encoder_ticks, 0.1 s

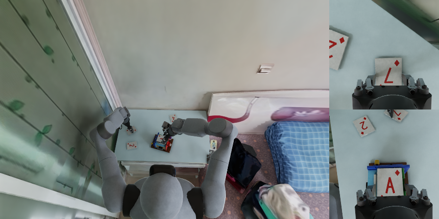R joints 45 74 -108 88 95 -23 -18, 497 35 93, 10 40 -91, 97 -26 0, 68. L joints -34 -64 125 -49 95 -24 -44, 612 320 12, 6 -8 -100, 80 59 0, 59. Camera -103 -24 1396, 56 3 -83, 3 -100 -2
2565,2895,822,3055,3124,1785,1842,68,1659,1319,3469,1486,3130,1777,1551,59

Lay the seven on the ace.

2565,2894,823,3055,3123,1784,1842,68,1654,1321,3470,1480,3131,1776,1553,46
